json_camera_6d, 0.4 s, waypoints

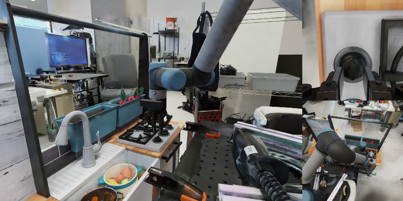R 30 137 791, 0 97 25, -90 -10 42, 22. Camera 502, 0 -97 -25
{"arm": {"position": [0.030, 0.137, 0.791], "rotation": [-0.433, 0.225, -0.873, -0.902, -0.104, 0.420], "gripper": 0.022}}

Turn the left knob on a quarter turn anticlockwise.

{"arm": {"position": [0.030, 0.149, 0.794], "rotation": [-0.433, 0.224, -0.873, -0.901, -0.101, 0.421], "gripper": 0.000}}
